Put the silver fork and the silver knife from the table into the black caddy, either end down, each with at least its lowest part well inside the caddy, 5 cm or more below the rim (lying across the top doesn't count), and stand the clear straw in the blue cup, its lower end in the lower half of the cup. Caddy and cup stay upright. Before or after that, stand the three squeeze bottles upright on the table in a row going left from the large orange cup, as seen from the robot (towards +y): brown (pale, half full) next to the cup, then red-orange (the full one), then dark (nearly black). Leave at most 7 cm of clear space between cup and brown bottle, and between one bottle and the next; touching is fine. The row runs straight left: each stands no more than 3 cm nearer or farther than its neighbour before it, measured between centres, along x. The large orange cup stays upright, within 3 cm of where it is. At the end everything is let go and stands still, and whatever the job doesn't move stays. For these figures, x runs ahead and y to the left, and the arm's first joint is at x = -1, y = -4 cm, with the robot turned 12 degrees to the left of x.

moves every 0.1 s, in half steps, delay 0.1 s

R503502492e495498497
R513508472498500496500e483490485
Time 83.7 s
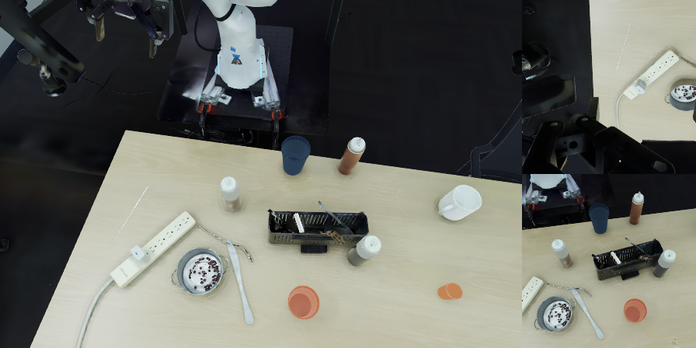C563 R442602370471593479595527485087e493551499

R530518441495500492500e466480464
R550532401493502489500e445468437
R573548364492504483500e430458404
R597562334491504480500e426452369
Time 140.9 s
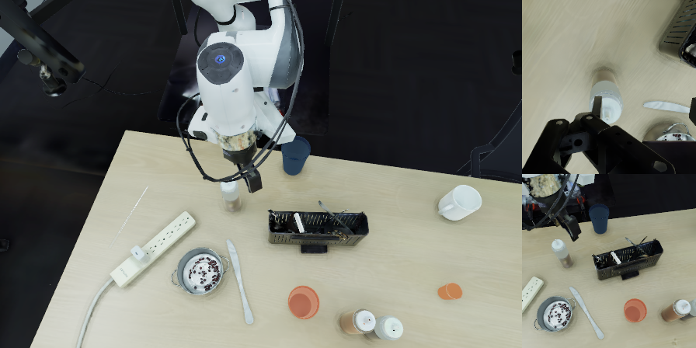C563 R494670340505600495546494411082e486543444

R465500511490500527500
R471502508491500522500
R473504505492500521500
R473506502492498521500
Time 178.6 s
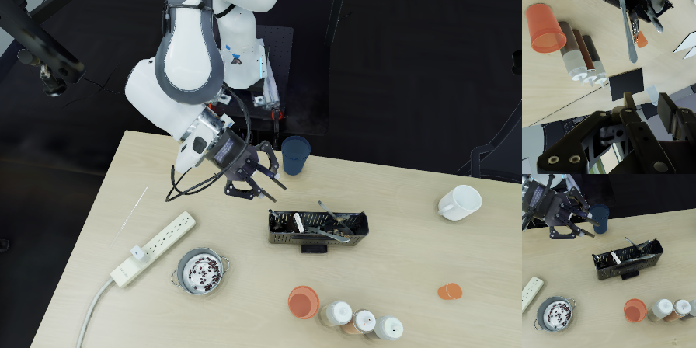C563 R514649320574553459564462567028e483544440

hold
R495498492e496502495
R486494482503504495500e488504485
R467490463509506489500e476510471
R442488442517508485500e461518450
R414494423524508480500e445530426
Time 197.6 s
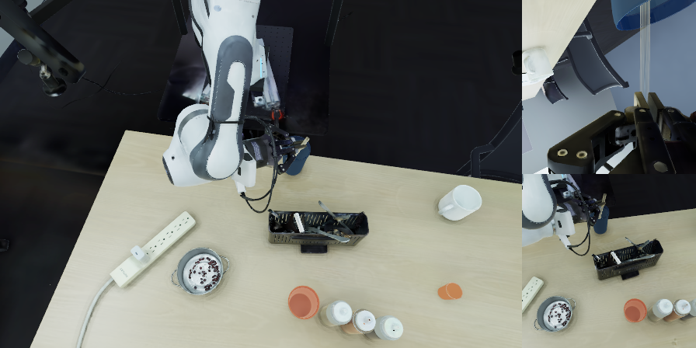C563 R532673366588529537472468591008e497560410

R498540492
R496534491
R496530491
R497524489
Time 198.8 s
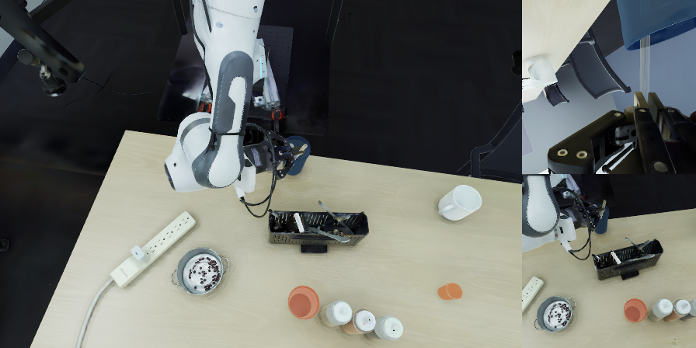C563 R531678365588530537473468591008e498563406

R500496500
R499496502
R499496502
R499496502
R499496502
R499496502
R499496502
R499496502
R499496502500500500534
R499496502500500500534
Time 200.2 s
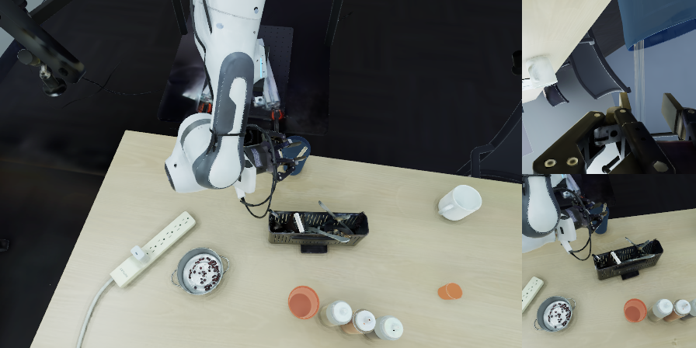C563 R531678365588530537472468591039e498564406

R501498503
R500498504
R500500504
R500500504
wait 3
R475482491
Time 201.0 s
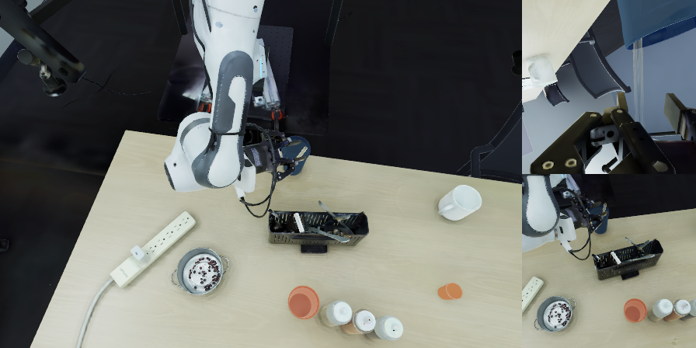C563 R531678365588530537473468591041e497563407

R452464479
R419438468
R395418456
R379408448502498501540
R376406446502498501540
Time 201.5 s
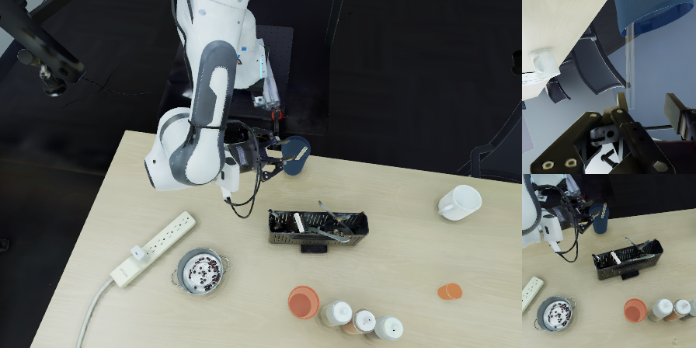C563 R521670361589530536474470592042e494562408

R413436462503496502540
R451466476505494503534
R485492490506492501525
R501504498506492501516
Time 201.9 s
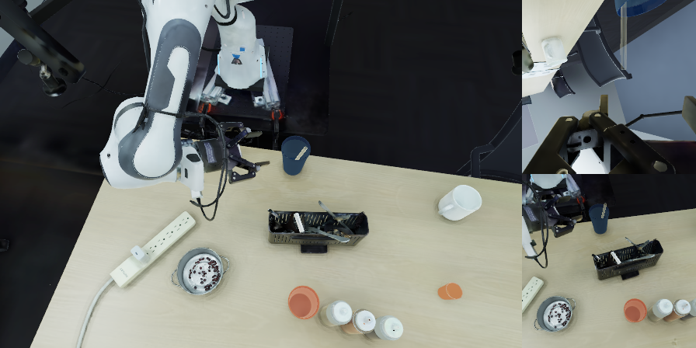C563 R507660355589530533475471593076e488560409

R503506499506492501507
R503508499506492501500
R501508498506494501500
R499508497503496502500
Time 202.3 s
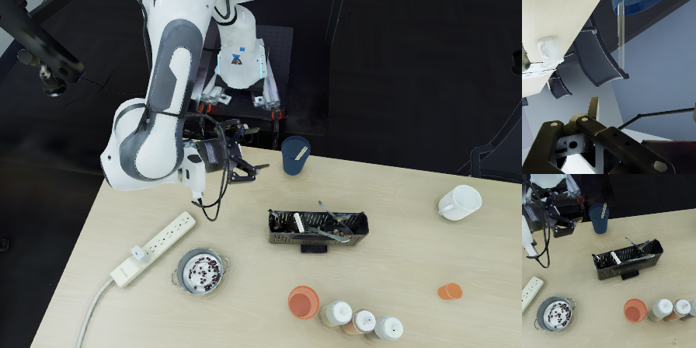C563 R508659356589530536473470592088e488561408

R497508498
R497504498
hold
R498496499
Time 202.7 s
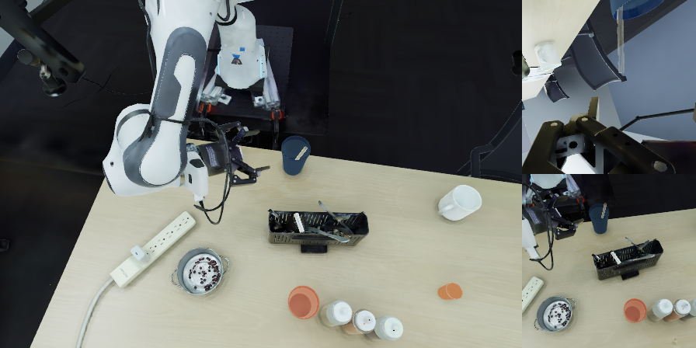C563 R508661355588530538472468591088e488562407

R497496501
R497496501
R497496501
R499496502
R500496500
R502496501
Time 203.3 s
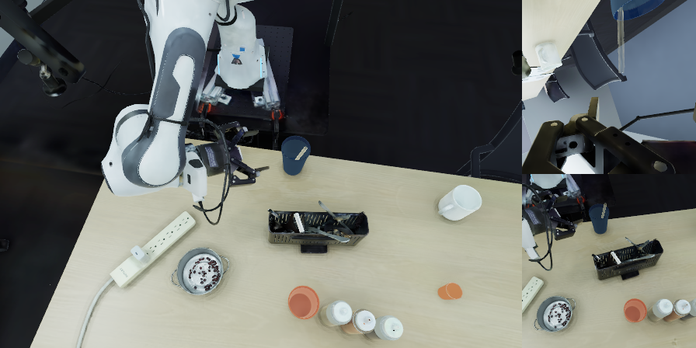C563 R507661355588530537472468591088e488562407

R502496501
R502496501
R502496501
R502496501
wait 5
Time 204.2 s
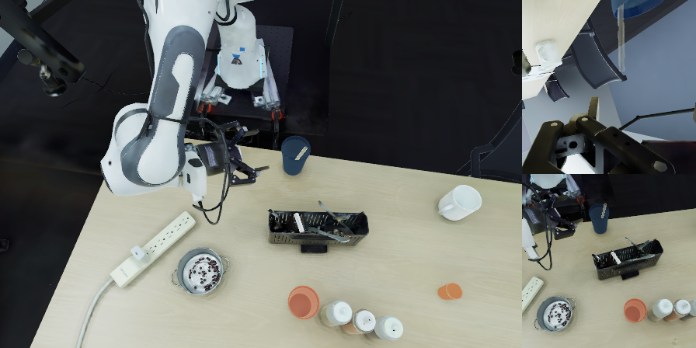C563 R507660355588530537472469591088e488562407

R501502503
hold
hold
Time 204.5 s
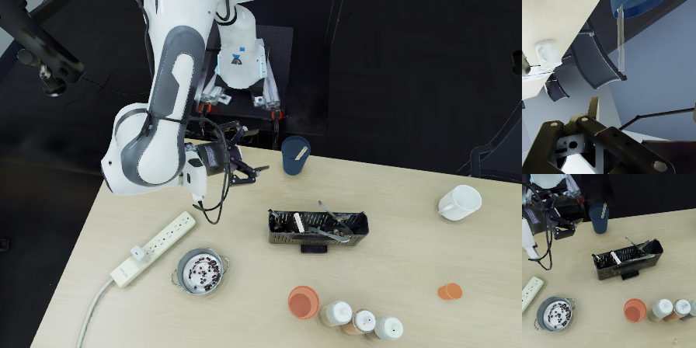C563 R507660355588530537472469591088e488562407

done
